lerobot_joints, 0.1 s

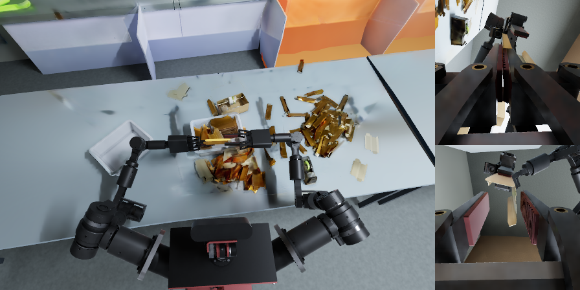R joints -76 89 121 -88 102 94 104, 472 -63 274, 0 100 1, -100 0 2, 37. L joints 52 94 -98 -77 -91 70 -36, 472 15 250, 0 -100 0, 27 0 96, 1. Camera -120 15 1313, 48 -2 -88, -5 -100 0
{"right_j1.pos": -75.6, "right_j2.pos": 88.8, "right_j3.pos": 120.8, "right_j4.pos": -88.1, "right_j5.pos": 101.8, "right_j6.pos": 94.3, "right_j7.pos": 104.1, "right_grip.pos": 43, "left_j1.pos": 51.8, "left_j2.pos": 93.8, "left_j3.pos": -98.3, "left_j4.pos": -77.1, "left_j5.pos": -90.5, "left_j6.pos": 69.7, "left_j7.pos": -35.8, "left_grip.pos": 1}

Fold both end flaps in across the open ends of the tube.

{"right_j1.pos": -75.8, "right_j2.pos": 88.9, "right_j3.pos": 120.9, "right_j4.pos": -88.0, "right_j5.pos": 102.1, "right_j6.pos": 94.4, "right_j7.pos": 104.9, "right_grip.pos": 44, "left_j1.pos": 51.8, "left_j2.pos": 93.8, "left_j3.pos": -98.3, "left_j4.pos": -76.8, "left_j5.pos": -90.3, "left_j6.pos": 69.7, "left_j7.pos": -35.6, "left_grip.pos": 0}
